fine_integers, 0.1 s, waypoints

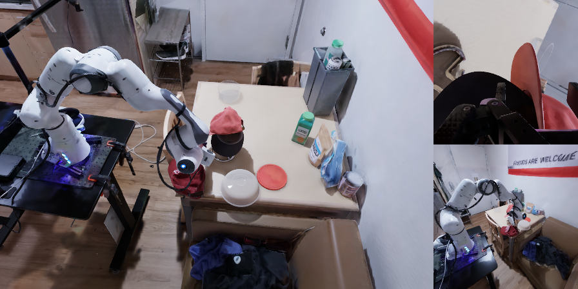R 605 169 189, 0 87 -49, -38 45 81, 62. Camera 825 -733 1253, -10 63 -77, 98 18 1
60488,16869,18926,-5013,25082,14675,6242

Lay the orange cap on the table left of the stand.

59807,19626,17722,-4969,25273,14498,6289
